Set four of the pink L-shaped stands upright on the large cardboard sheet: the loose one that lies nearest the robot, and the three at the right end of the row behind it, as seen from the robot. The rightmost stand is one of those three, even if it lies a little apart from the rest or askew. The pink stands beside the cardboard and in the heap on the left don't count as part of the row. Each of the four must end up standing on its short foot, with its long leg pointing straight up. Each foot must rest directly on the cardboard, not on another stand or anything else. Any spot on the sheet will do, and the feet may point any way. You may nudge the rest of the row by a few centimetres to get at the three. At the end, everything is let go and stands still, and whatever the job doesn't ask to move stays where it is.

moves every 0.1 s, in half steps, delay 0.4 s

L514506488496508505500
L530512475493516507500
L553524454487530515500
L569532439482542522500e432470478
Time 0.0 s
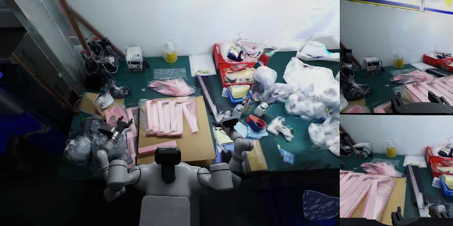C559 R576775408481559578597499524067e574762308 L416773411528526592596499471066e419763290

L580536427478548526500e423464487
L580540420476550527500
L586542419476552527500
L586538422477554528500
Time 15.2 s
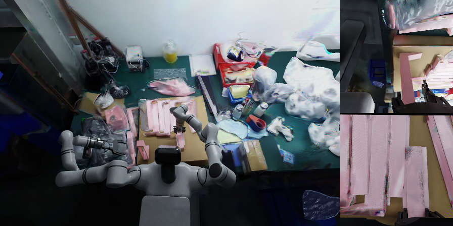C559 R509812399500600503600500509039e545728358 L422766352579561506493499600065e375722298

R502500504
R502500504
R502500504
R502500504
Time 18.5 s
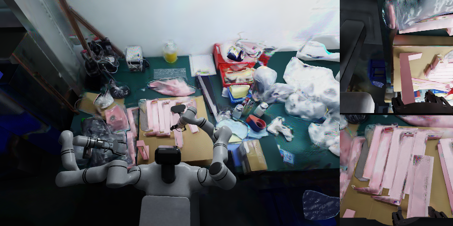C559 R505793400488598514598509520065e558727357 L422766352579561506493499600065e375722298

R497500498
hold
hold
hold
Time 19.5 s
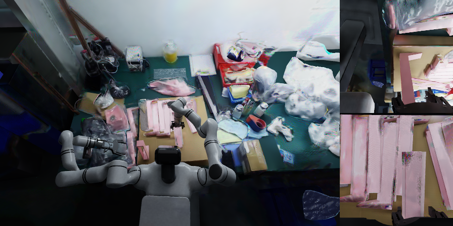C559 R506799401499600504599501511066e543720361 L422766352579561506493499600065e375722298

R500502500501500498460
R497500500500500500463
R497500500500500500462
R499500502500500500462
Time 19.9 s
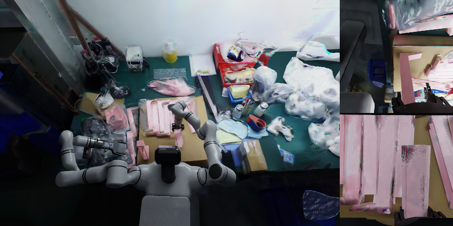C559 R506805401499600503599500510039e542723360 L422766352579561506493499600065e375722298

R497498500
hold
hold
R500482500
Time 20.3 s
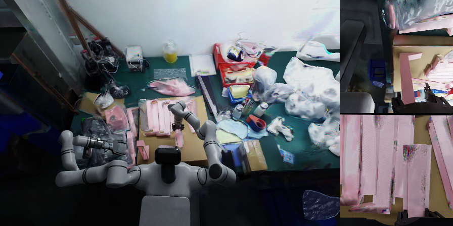C559 R506805401500600503599500510039e542723360 L422766352579561506493499600065e375722298

R500464500
R497434500506494505490
R494414498512488511490
R487422491521476522490
R487436483531468529490
R478450469536458539490
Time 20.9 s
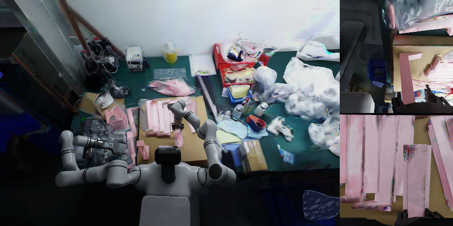C559 R505798400499600504599501513039e545722360 L422766352579561506493499600065e375722298

R472456467541454542490
R462464457545452547490
R454468452547450551490
R451480448542452550490
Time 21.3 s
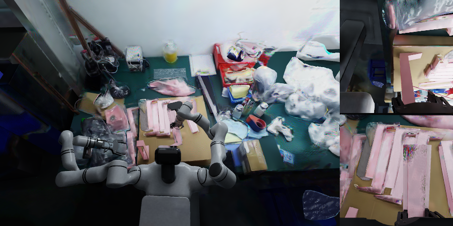C559 R499783397475594521591516539039e562728356 L422766352579561506493499600065e375722298

R450486449541456549490e540588356
R454496452533462543490e515568377
R456500456523470539490
R459502461521472535490
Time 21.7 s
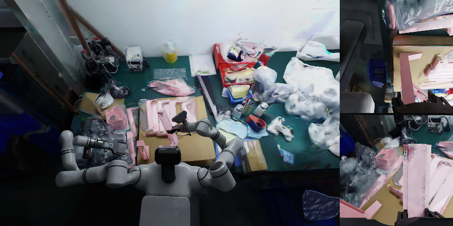C559 R489776387435569532560521577039e579744337 L422766352579561506493499600065e375722298

R458502460523472534490
R461506462519472531490
R459508461518472530490
R469514471511482523490
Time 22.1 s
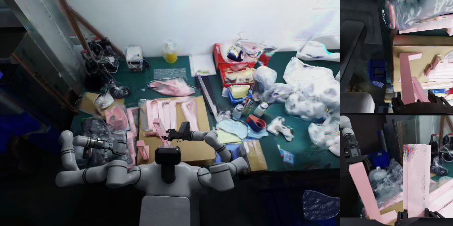C559 R479776378412542523530511595039e581755318 L422766352579561506493499600065e375722298

R478518482505490516490
R492512494501496508490
hold
R499492502
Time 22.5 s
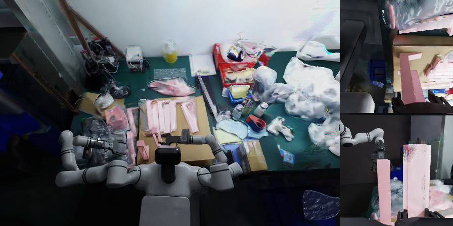C559 R472779371403523510511500599039e576760314 L422766352579561506493499600065e375722298

R500496500
R500496500
hold
hold
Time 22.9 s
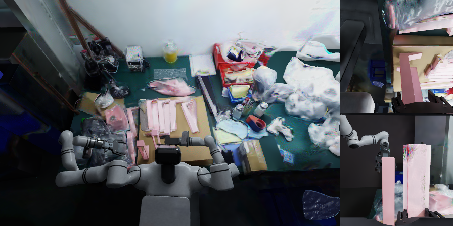C559 R471781370402520509509499600039e573761313 L422766352579561506493499600065e375722298

hold
R500504500
R500512500
R500512500
R500510500
R500512500e510494507
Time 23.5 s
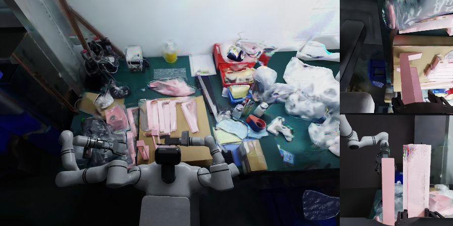C559 R471781370402519509509499600039e572761313 L422766352579561506493499600065e375722298

R500512500e514492508
R502514501
R502516501
R501512498
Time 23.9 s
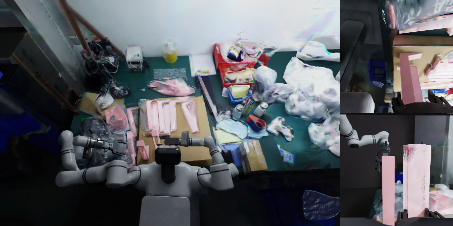C559 R471783370402518509509499600039e572761313 L422766352579561506493499600065e375722298

R498510496
R500514497
R500512497e507496507
R500510497e509494509
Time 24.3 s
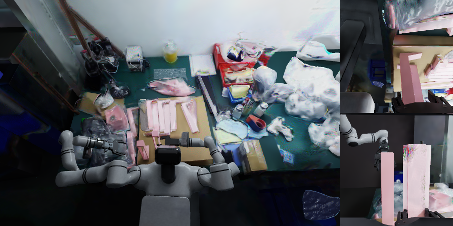C559 R471785370402519509509499600039e573761314 L422766352579561506493499600065e375722298

R501516498
R502516501
R500500500500500500490
R500500500
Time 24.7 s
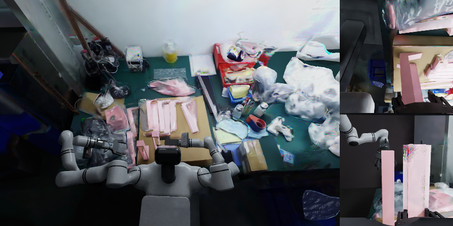C559 R471786370402518509509500600039e573761314 L422766352579561506493499600065e375722298

hold
R502504501
R503504500500500500528
R504502501500500500528
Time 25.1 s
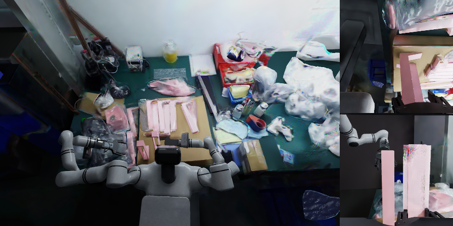C559 R471786370402517509509500600039e573761315 L422766352579561506493499600065e375722298

R503502500500500500525
R503502500500500500507
R503504500
R502504501
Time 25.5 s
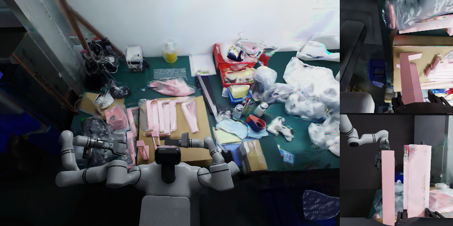C559 R471786370402517509509500600059e573760315 L422766352579561506493499600065e375722298

hold
hold
R518494498
R535486496
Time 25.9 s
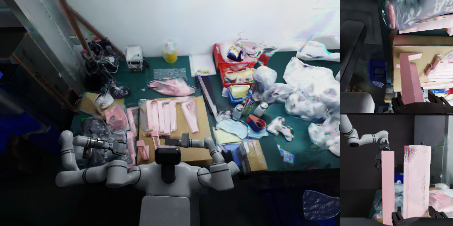C559 R471787370402517509509500600065e574760315 L422766352579561506493499600065e375722298

R564482507496506495500
R582482517494512491500
R592500554490530483500
R589518582483544475500
R589526599479552470500
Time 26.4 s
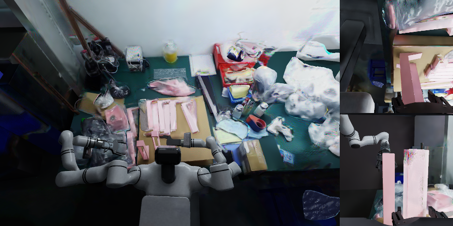C559 R477784370402518509510501600065e578759313 L422766352579561506493499600065e375722298

R586528599481552469500
R579526592484546471500e535464520
R571520586488540472500e520472534
R563518583487538473500
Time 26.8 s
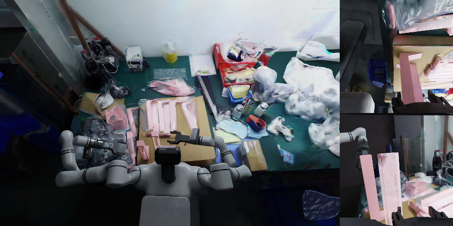C559 R494785384412534532538511592065e588753310 L422766352579561506493499600065e375722298

R563516583488536472500
R570520590485542469500
R575518598483548468500
R565516591484542471500
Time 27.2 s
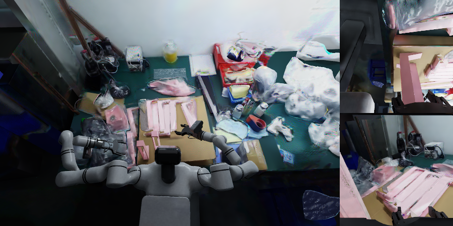C559 R509790402434554552568515572065e593747315 L422766352579561506493499600065e375722298

R555514581486538475500
R538510560488528482500e448488566
R521504542492518487500
R506502519496508495500
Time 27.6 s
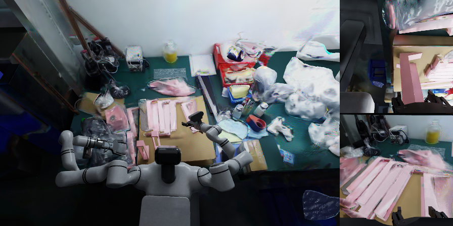C559 R525795420466573560590506544065e587746329 L422766352579561506493499600065e375722298

R498498506
hold
hold
R495522506
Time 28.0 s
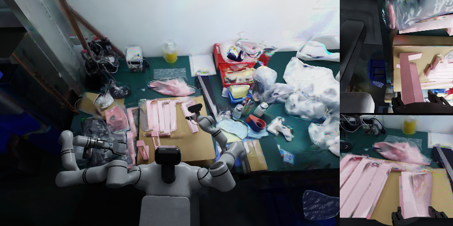C559 R532797429482579559596500530065e579744339 L422766352579561506493499600065e375722298

R495544514
R492560514
R492564514
R492556511
R491546509
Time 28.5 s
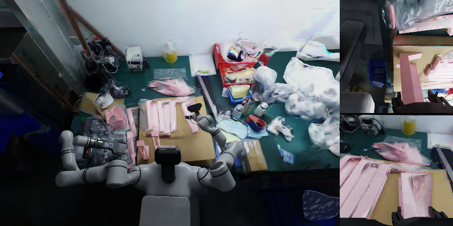C559 R531801431482579559595499530065e577744340 L422766352579561506493499600065e375722298

R494524505500500500460
R494508501500500500460
R496500502500500500460
R497500500500500500462
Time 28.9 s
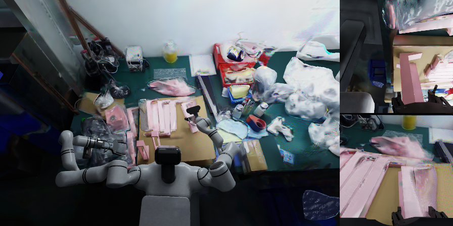C559 R531812434482579559596500529065e574747339 L422766352579561506493499600065e375722298

R497500500500500500462
R498500499500500500462
hold
hold
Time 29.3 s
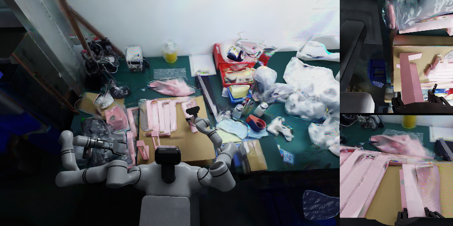C559 R530813434482579559596500529039e573747339 L422766352579561506493499600065e375722298

R500478500
R500458500
R504420508504494495490
R506394512507488490490
R516406526517458466490
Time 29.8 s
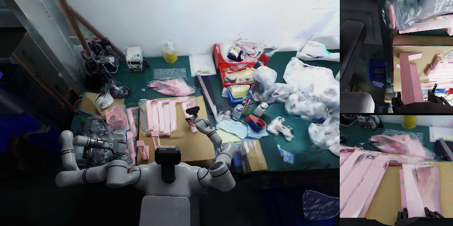C559 R530812433482579558596500529039e573746340 L422766352579561506493499600065e375722298

R526434536527432443490
R533452536527426436490
R535452540528428434490
R532448541526428433490e521450515
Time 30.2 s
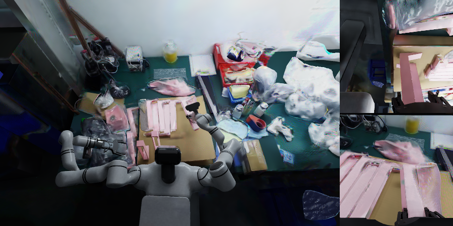C559 R531796435482578560589487543039e577740344 L422766352579561506493499600065e375722298

R532444541526428430490e519448514
R528440540526432430490
R530436541524432429490
R530434541524432426490
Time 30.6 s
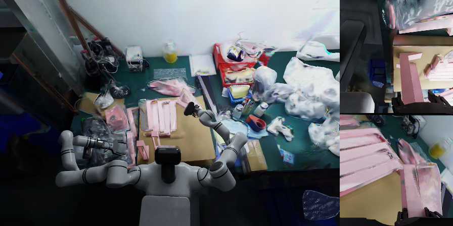C559 R537788441485575565536443574039e583729347 L422766352579561506493499600065e375722298

R531434542524434426490
R529444538522434425490
R531450539522436425490
R529464538519438422490
